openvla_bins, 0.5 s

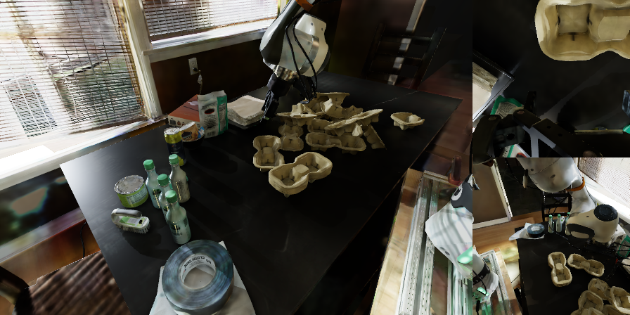R 99 -150 865, -35 68 64, -12 65 -75, 88. Camera 540, -4 -81 -58

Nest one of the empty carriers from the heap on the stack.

128 128 128 128 127 128 255
